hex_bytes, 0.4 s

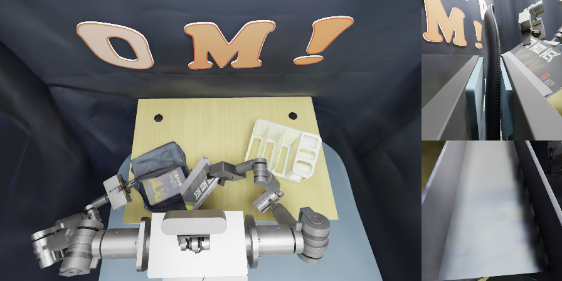R 5 1061 261, -68 73 -3, -74 -68 4, 29. L -378 1114 249, 87 -30 40, 45 14 -88, 10. Camera 1334, 0 92 39, 100 0 0

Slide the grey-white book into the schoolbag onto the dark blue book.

9C88A1C0F54A79BB5FBAE800800800800800800F31
